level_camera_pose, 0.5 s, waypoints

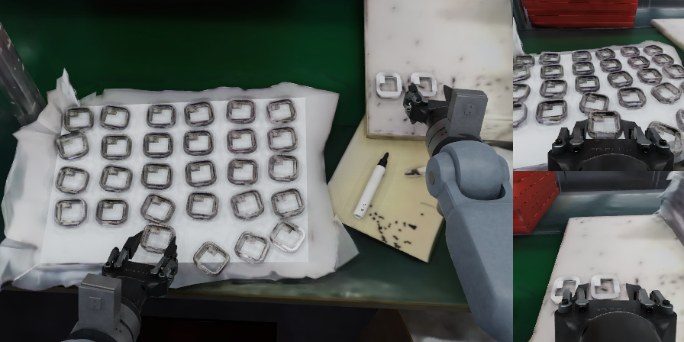R 293 939 618, 5 55 83, 100 3 -8, 53. L -149 930 341, 17 58 80, 98 -2 -19, 49. Camera 989, 0 90 44, 100 0 0
R573735404505555583600503492053 L463732335517558580598498481049

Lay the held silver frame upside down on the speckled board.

R559710392491570571580547463054 L473713346547547575587463468036
